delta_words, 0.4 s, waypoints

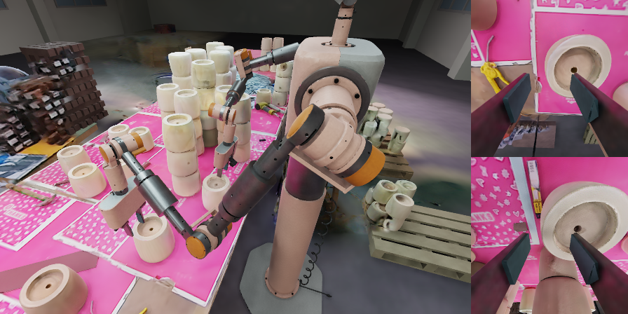R -59 642 789, -16 98 8, -43 1 -90, 48. L -330 614 466, -1 100 -1, 32 1 95, 48. Camera 806, 0 58 81, 100 0 0

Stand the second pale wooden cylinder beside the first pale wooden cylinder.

R right 2 up 126 away 94 cw 1 open 1 L right 0 tipaway 0 open 1
